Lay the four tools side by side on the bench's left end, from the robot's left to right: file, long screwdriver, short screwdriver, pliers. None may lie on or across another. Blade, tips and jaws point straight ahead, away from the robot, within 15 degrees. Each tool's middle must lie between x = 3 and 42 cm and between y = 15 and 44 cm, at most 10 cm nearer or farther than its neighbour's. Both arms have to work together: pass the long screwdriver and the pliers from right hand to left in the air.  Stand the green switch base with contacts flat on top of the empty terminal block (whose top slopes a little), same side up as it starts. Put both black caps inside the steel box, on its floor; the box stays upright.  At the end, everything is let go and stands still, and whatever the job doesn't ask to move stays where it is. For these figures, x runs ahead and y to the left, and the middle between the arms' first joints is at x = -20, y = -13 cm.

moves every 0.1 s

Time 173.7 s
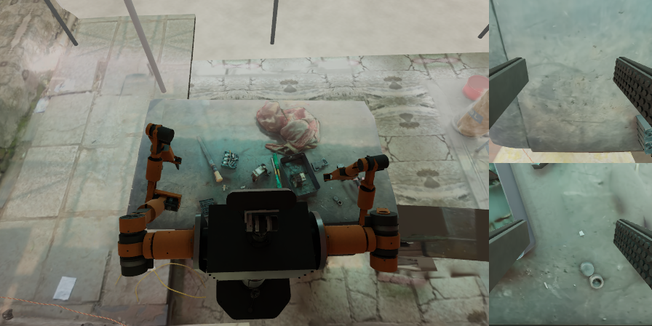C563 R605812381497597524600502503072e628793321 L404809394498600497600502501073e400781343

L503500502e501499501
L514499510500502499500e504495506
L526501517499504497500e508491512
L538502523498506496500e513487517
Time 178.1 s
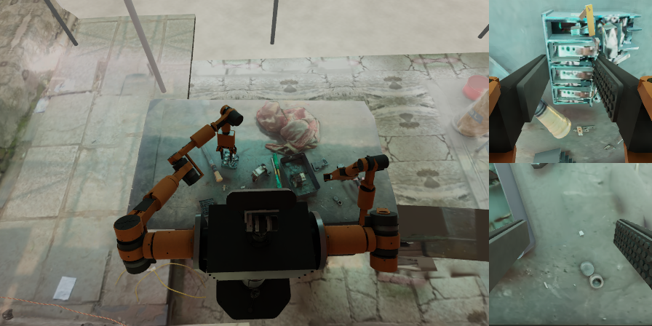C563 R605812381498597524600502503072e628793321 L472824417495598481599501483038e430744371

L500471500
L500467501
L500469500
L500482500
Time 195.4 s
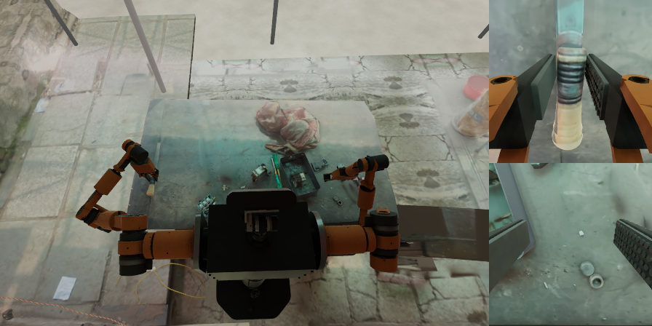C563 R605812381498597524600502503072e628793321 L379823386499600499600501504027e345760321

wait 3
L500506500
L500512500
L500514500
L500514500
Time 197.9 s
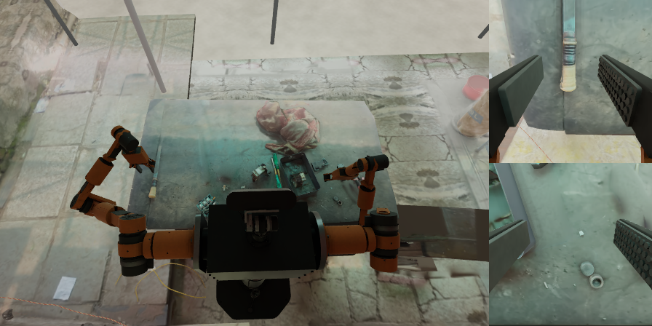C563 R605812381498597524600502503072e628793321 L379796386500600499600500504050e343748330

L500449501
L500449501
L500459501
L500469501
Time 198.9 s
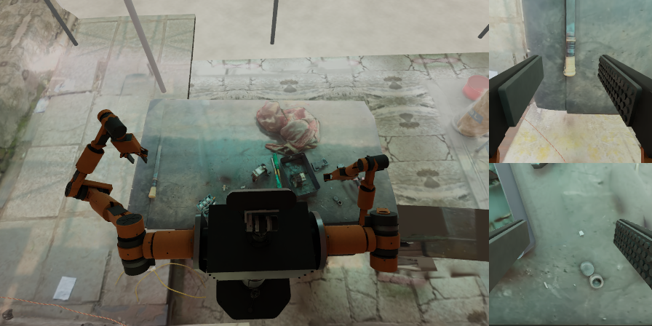C563 R605812381497597524600502504072e630793321 L379774386500600500600500504050e343737337

R517508506497491497500e523492500
R534515509494484494500e543483498
R550520508491482494500e558474496
R562521504489484495500e564466492
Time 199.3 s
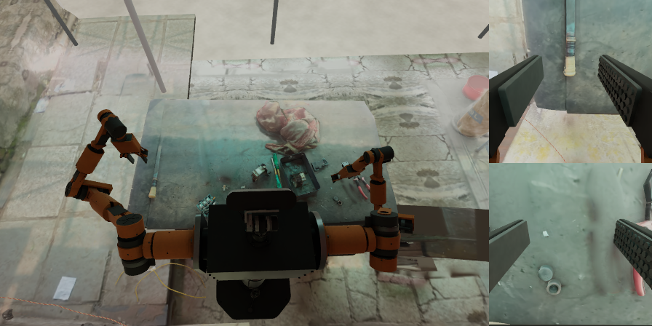C563 R620819384500599513596496527072e646785320 L379774386500600500600500504050e343737337

R570519499488488497500e562462488
R570514494490492499500e554462485
R560508492493496501500e542467484
R539504494496499501500e525479489
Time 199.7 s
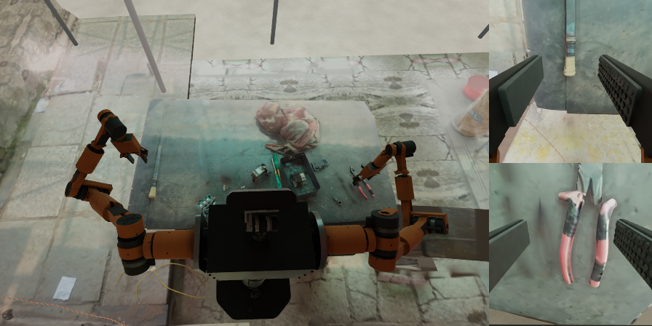C563 R646825383501600500593499538072e666772316 L379774386500600500600500504050e343737337

R516501497e510491496
R503500500
hold
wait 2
R499506500
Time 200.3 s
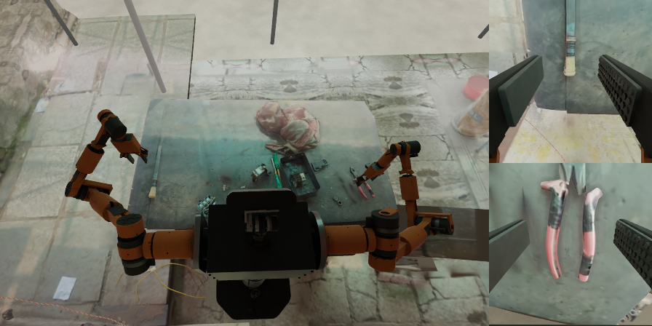C563 R649825382501600499593500537072e669770315 L379774386500600500600500504050e343737337

R499512501500499500500
R499514501500498500500
R499514501
R499511500
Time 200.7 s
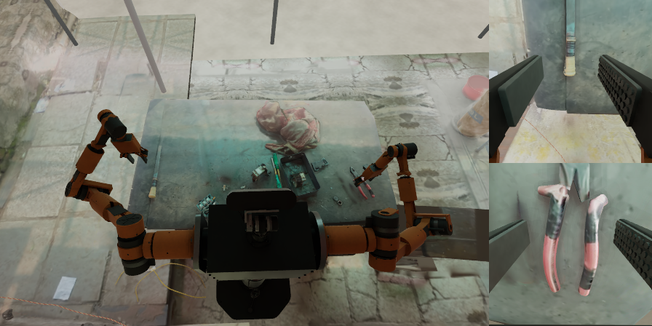C563 R648830383500600500592500539072e668771314 L379774386500600500600500504050e343737337

R500507500
R500506500
R500505500
R500503500500499500460
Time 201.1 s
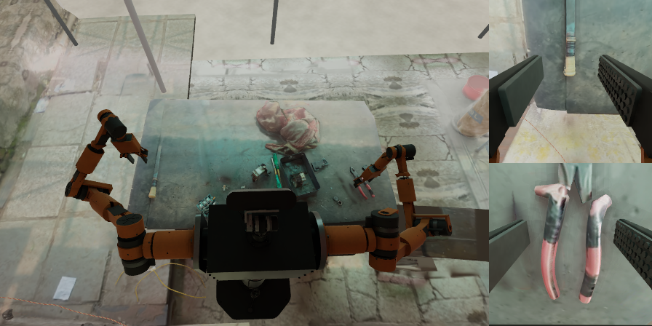C563 R648832383500600500592500539072e668772313 L379774386500600500600500504050e343737337

R500501500500499500460
R500500500500500500460
R499500500500500500460
R499499500500500500460
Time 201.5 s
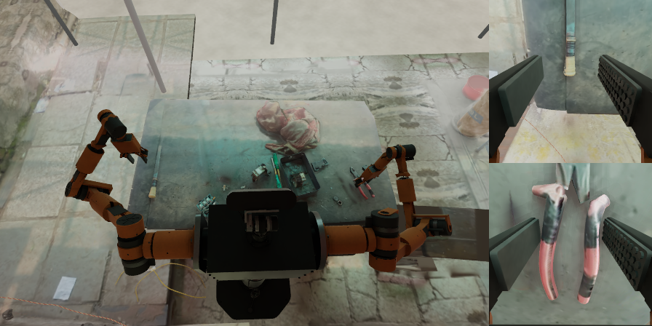C563 R649832383501600500592499540056e668772313 L379774386500600500600500504050e343737337

R499500500500500500460
R500486500
R500471500
R500457500
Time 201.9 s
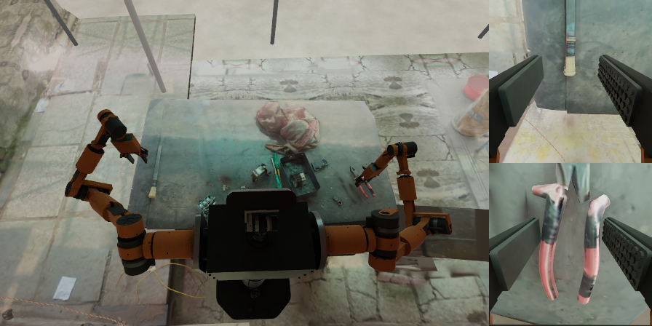C563 R647828383500600499592500540056e668771315 L379774386500600500600500504050e343737337

R501448501
R501445502
R500445502
R500456501
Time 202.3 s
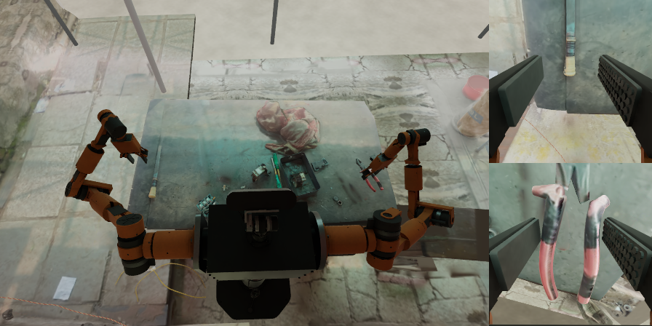C563 R647803383500600499592500540056e669764325 L379774386500600500600500504050e343737337

R500466501
R500482501
R500495501
hold
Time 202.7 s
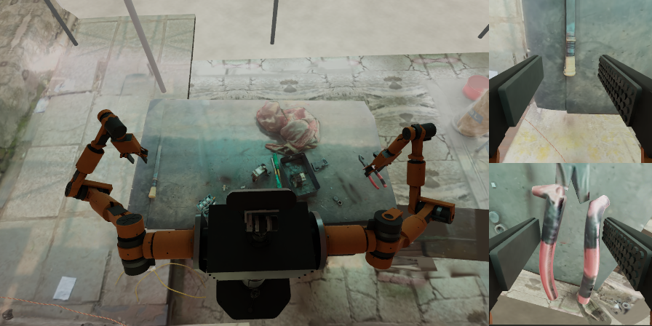C563 R647797383500600499592500540056e669762329 L379774386500600500600500504050e343737337

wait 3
R496501502e497501503
R485505506499500501490e490506510
R469511512498499502490e481511518
R453515517498499503490e470515526
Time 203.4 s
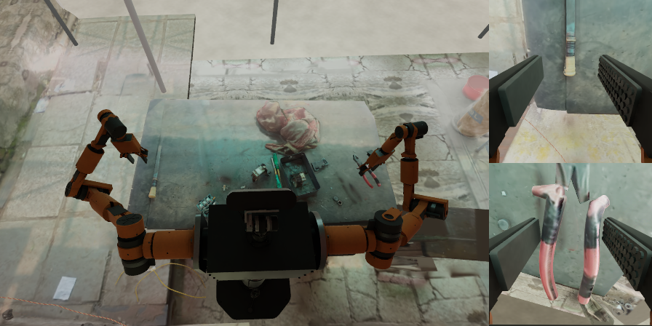C563 R639800386499600497592502540056e663765333 L379774386500600500600500504050e343737337

R439516520498499504490e460519531
R426517521498498504490e450520535
R414516519498497504490e441519536
R405512515497497503490e433516536
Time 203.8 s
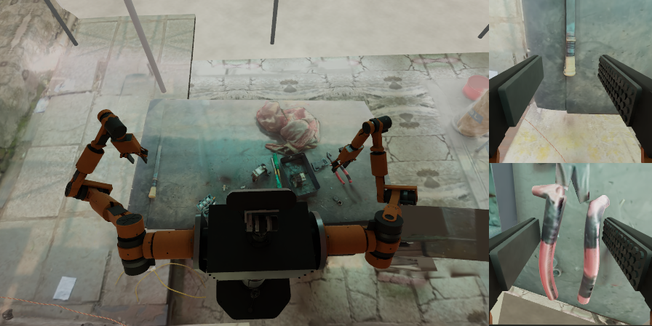C563 R607807393494600494591508541056e641772346 L379774386500600500600500504050e343737337

R398507510497496502490e425512534
R395502504499496502490e421508529
R394497497500496501490e419504522
R396493491500495500490e418499517
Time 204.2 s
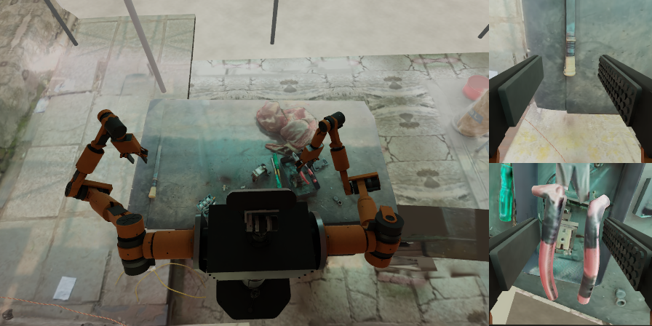C563 R564808392493599492589510545056e609775356 L379774386500600500600500504050e343737337

R402488485501494500490e421495510
R410485480502495500490e426492504
R421484477502496499490e434490499
R433485476502496499490e443489496
